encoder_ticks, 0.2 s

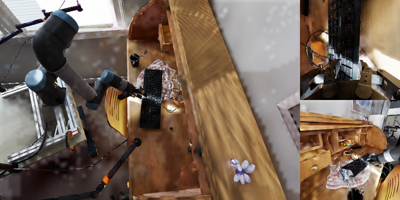R joints -201 -54 129 -210 -82 82, 615 -60 61, 70 -13 -70, -69 12 -72, 41. Camera 624 -592 1030, 4 46 -89, 100 -8 0
-243,1430,3517,-339,1113,2982,41

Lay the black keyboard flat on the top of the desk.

-235,1376,3472,-258,1111,2986,41
